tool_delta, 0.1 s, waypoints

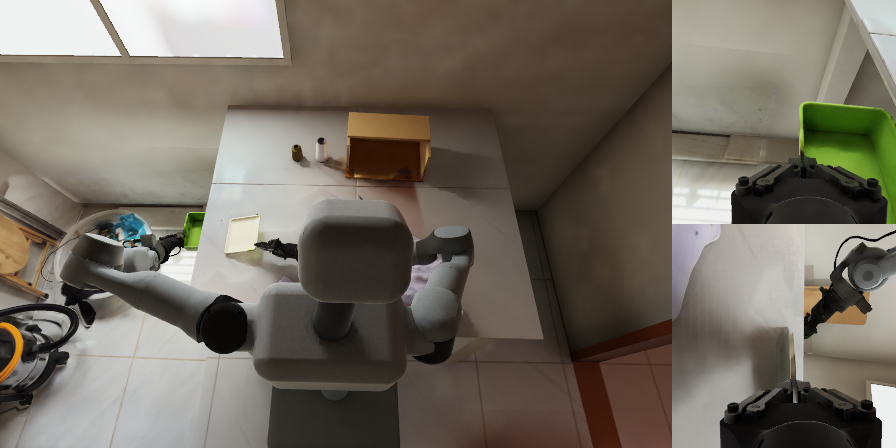R -276 1202 559, -90 32 30, -34 -94 1, 6. L -581 1317 667, 11 66 74, 99 -14 -2, 2. Camera 1244, 0 88 47, 100 0 0

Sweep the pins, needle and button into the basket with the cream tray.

R502508524501499501494 L499501500501501500498
